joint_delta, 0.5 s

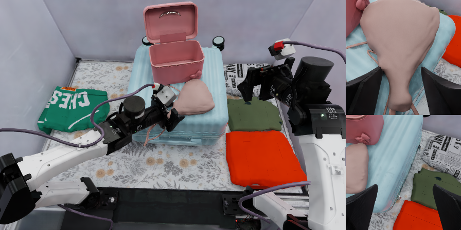R joints 1 64 83 -43 -18 -7, 314 -247 376, 86 32 -39, 35 -94 0, 89. L joints -47 72 50 11 6 1, 274 -13 261, 59 -79 -20, -80 -60 0, 63. Camera -97 -3 847, 51 0 -86, 3 -100 1

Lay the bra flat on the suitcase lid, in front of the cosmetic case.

R500500500500500500501 L499500497505498499527
